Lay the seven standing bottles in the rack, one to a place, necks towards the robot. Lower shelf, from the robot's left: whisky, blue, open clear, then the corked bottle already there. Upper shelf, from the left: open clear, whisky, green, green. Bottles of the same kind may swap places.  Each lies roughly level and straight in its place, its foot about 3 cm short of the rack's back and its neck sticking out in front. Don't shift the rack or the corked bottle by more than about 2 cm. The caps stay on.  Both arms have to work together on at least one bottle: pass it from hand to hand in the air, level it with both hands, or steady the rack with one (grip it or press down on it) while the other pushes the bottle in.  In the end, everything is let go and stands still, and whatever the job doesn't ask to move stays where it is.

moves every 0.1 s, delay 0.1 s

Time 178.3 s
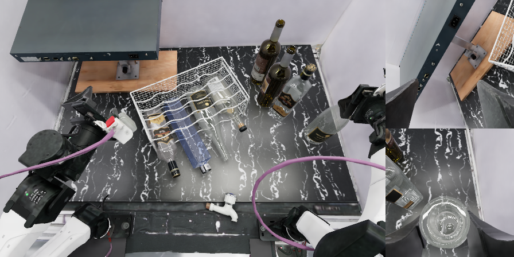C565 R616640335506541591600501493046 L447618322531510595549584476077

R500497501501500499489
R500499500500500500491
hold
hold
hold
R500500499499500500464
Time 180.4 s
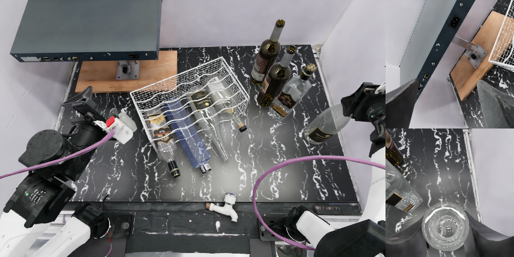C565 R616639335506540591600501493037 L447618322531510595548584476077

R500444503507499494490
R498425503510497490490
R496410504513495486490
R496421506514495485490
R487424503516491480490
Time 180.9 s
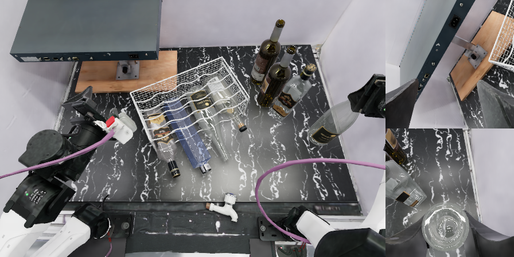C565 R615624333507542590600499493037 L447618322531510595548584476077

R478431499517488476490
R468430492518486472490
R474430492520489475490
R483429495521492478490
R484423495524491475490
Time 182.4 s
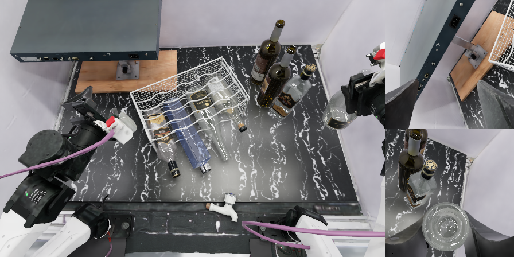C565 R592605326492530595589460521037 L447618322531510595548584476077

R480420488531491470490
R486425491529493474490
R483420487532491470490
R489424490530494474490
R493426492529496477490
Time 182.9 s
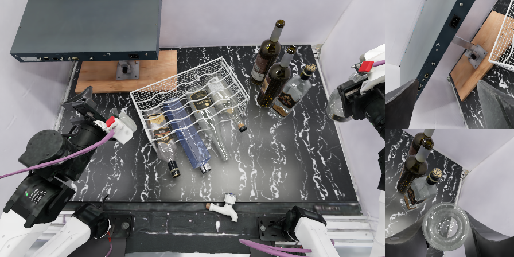C565 R586601323486526595581448526037 L447618322531510595548584476077

R488420488532494473490
R491423489531495476490
R493425490531496477490
R497426491530498481490
R490420487534495476490
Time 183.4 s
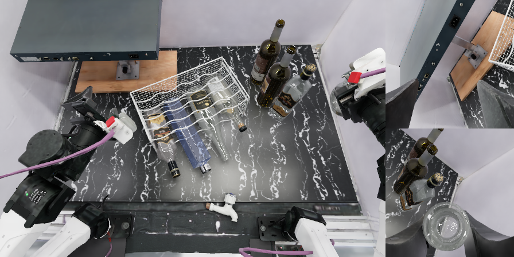C565 R583598321483524596574440528037 L447618322531510595548584476077

R490422489533495477490
R491423489532496478490
R496425491531498481490
R491420487534496476490
R492422489534496477490
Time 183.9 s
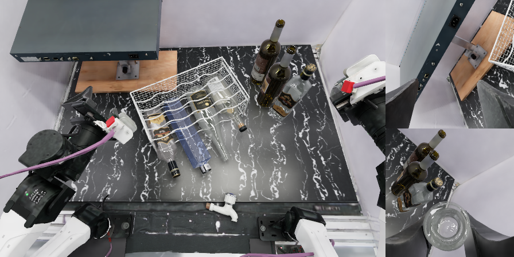C565 R580596319480522595569434530037 L447618322531510595548584476077

R493422489534496478490
R498423490533498481490
R500425492532499483490
R500427493531499484490
R500427493531499484490
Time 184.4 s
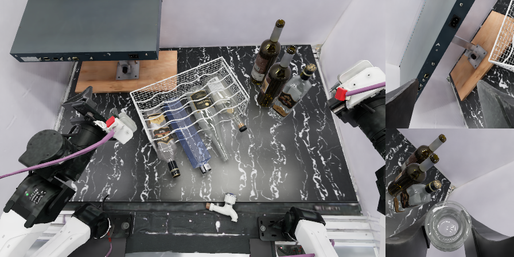C565 R578595318478521595564430530037 L447618322531510595548584476077

R491421487535495479490
R490425489534495480490
R483428486535492477490
R476434486535490477490
R472440486535488476490
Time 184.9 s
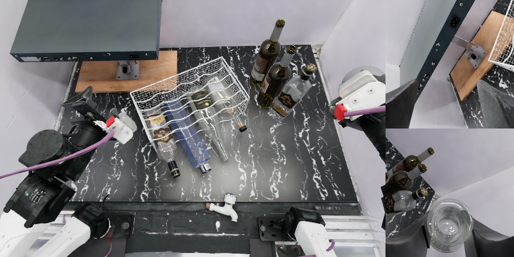C565 R575585313474510596553418523037 L447618322531510595548584476077

R469446486536486477490
R469452488536486479490
R467463492535485482490
R463470495533484484490
R461478496532483487490
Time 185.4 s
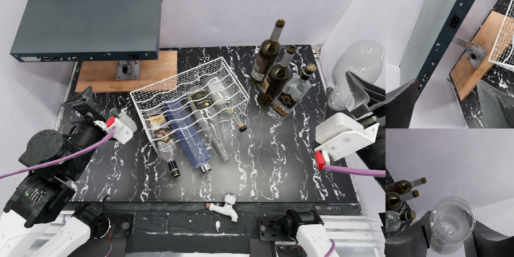C565 R561580306453499588532406515037 L447618322531510595548584476077

R461480495532483489490
R462482494533484492490
R462481491533484494490
R469474491532487497490
R471474489532487499490
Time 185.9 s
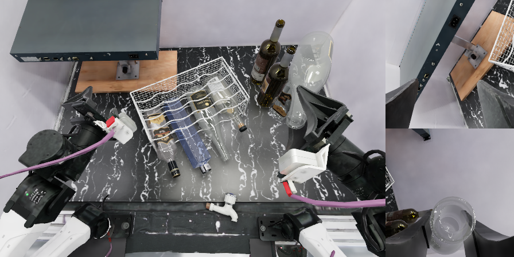C565 R545590305431498572517402514037 L447618322531510595548584476077

R471474489533487500490
R470477488533487501490
R466481485532485501490
R465483483531484503490
R466484482531484504490
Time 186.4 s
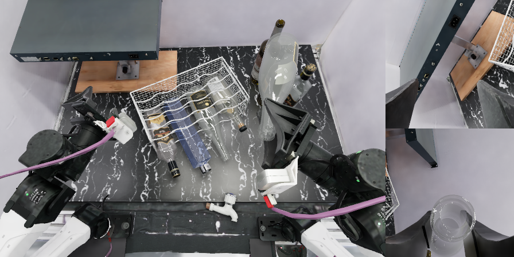C565 R531599302417496556509401508036 L447618322531510595548584476077

R466485482531485505490
R465486481530484505490
R464487480530484505490
R475479484528488507490
R476481483528489508490
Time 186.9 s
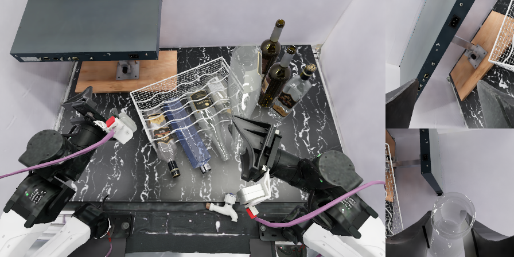C565 R518610298407497537504400503036 L447618322531510595548584476077

R476482482528489509490
R472487480529487509490
R478483482527489509490
R479486482525489509490
R479487480525489510490
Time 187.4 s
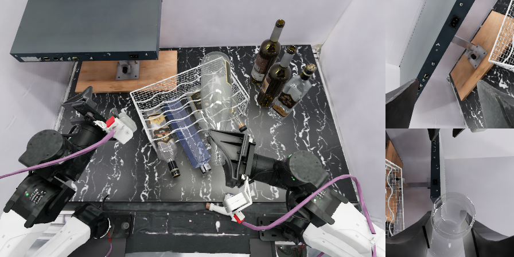C565 R508618295403499525501400499036 L447618322531510595548584476077

R477487479526488511490
R475492478526487511490
R474495478525487511490
R484485481524490513490
R487481483524491514490
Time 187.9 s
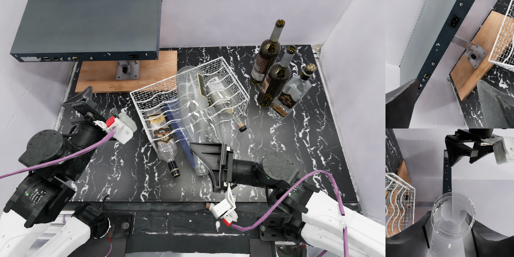C565 R498630291401504510496400496036 L447618322531510595548584476077

R490477484524492515490
R488476486525493516490
R487479486524492516490
R489482487522492515490
R490483489521493514490
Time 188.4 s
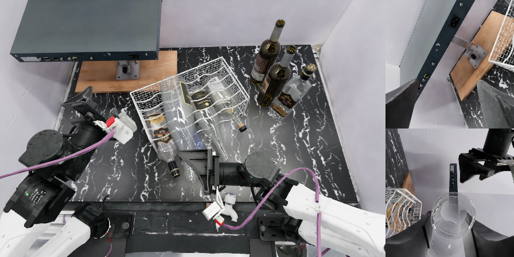C565 R491637290400506502494400493036 L447618322531510595548584476077

R494480491520495515490
R496477492519496515490
R500475493517497514490
R502475493516498513490
R503476492515498512490
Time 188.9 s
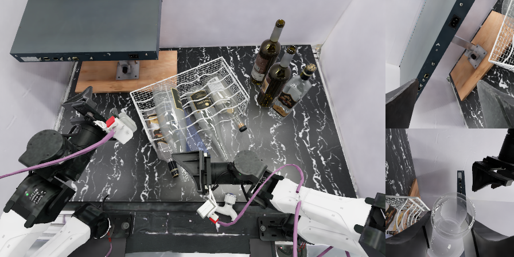C565 R487643290400509498491401493036 L447618322531510595548584476077

R503478493514498512490
R503481493513498511490
R503483493512498510490
R504484492511498509490
R504485492511498509490
R503487493510498508490
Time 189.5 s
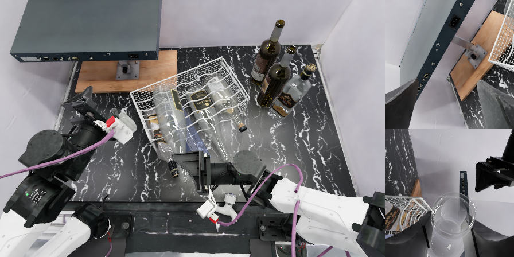C565 R487645290401510498490401494036 L447618322531510595548584476077

R503489493509498507490
R503491493508498507490
R503492493508498506490
R503493493507498506490
R503494493507498506490
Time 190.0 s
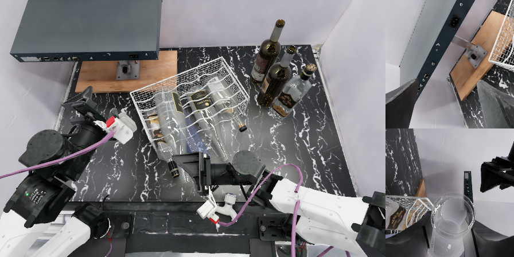C565 R487647290401513498487401497036 L447618322531510595548584476077

R503493493508498507490
R502491493508498507490
R502488494509498508490
R501485494510498509490
R501483494511498509490
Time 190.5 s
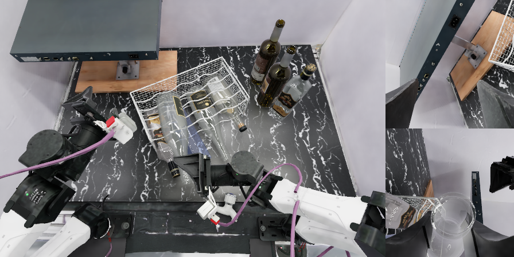C565 R488650290401516498484401501036 L447618322531510595548584476077

R501482494511498510490
R501482494511498510490
R501481495511498510490
R499476497512498511490
R499474498511498511490
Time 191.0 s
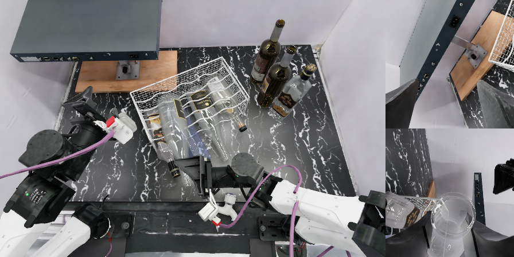C565 R488653289402517497483401500036 L447618322531510595548584476077

R498473499510499511490
R498472499509499511490
R499474500508500510490
R499477501506500509490
R500480501505500507490
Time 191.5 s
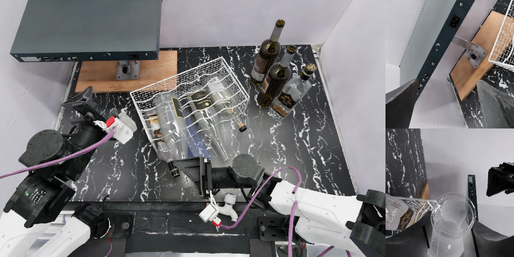C565 R488651288401514496486401495036 L447618322531510595548584476077

R500481501504500507490
R500481501504500507490
R500481501504500507490
R499479499505497508490
R498477496507494509490
R497476496508489510490
R495474497509485511490
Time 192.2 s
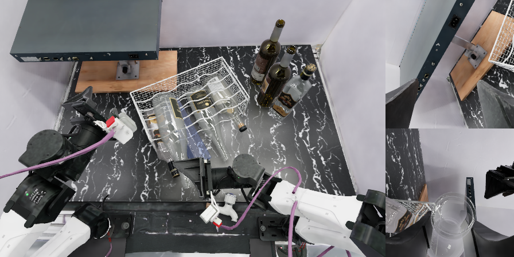C565 R488650287401513492487401494036 L447618322531510595548584476077

R495474503510485512490
R493472507511485512490
R489474512511490512490
R486477517511494512490
R484483520510497511490
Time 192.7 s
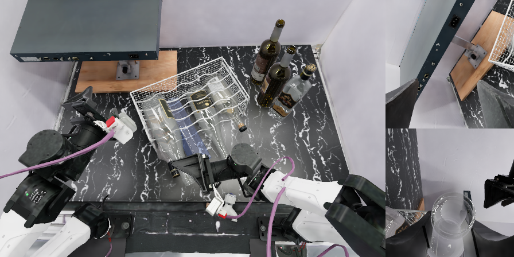C565 R486652289403510478492401491036 L447618322531510595548584476077

R484489523509499510490
R486493523507500509490
R487493522507501508490
R491492517507501507490
R494490513507500507490
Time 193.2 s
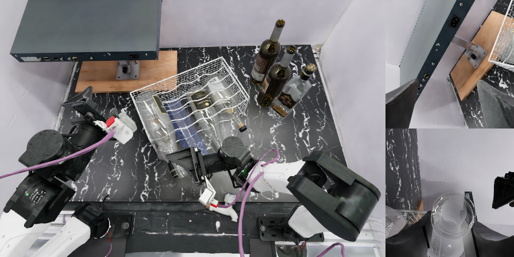C565 R481657295403510478492401491036 L447618322531510595548584476077

R496490510507500506490
R496491509507500506490
R496494509506500505490
R496496509505500505490
R496498509504500504490
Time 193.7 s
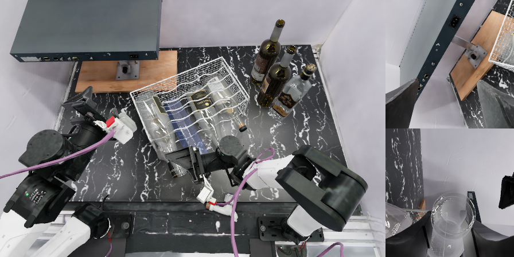C565 R481661296403510478492401489036 L447618322531510595548584476077

R497501508503500503490
R497503507500500501490
R498505507498500500490
R499509506495500497490
R500514505492500495490
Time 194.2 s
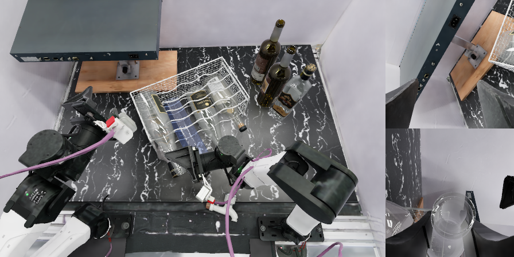C565 R480662298403510478493401487036 L447618322531510595548584476077

R500514504492500495490
R500515504492500495490
R500516503491500495490
R500516503491500495490
R501516503491500495490
R500511503494500496490
R500505504497500498490
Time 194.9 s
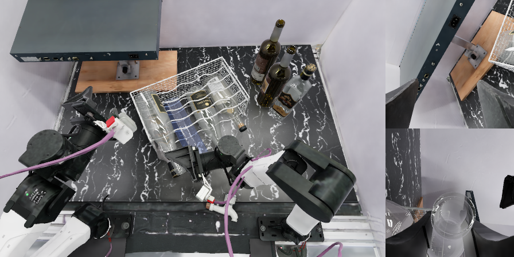C565 R480662298403509478493401487036 L447618322531510595548584476077

R499503504497500499490
R499500504498500500490
R499500504498500500540
R499501504498500500540
R499501504498500500539
R501520505487502492506
R502532504481502487500
R502536505479502485500
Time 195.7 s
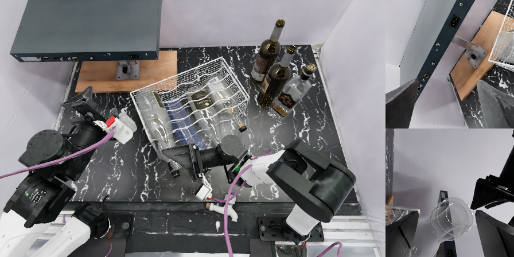C565 R479653297403501477506405469076 L447618322531510595548584476077

R502536505478502485500
R502536505479502485500
R502533504480501487500
R502530503483501488500
R501526501486501490500
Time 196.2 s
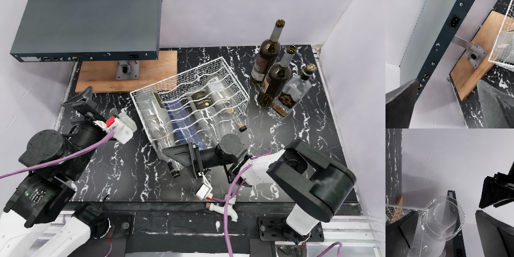C565 R479656298403503478502403476076 L447618322531510595548584476077

R501523500489500492500
R501520499491500493500
R501517499493500494500
R501513499496500495500
R501511499497500496500
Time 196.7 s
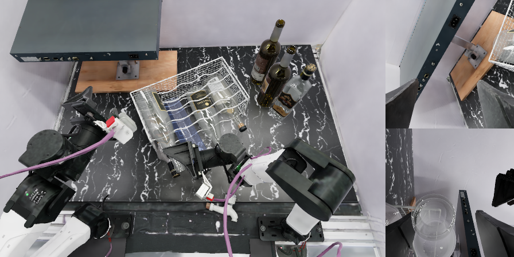C565 R480659299403506478497401485076 L447618322531510595548584476077

R500507499
R500503499
hold
hold
hold
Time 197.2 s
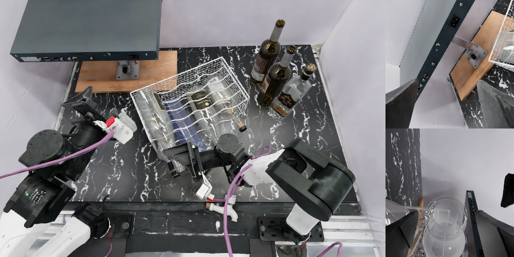C565 R480662299403509478494401488076 L447618322531510595548584476077

hold
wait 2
R505499499501499501500
R510499498501497501500
R523498500501497501500
R533495502501496501500
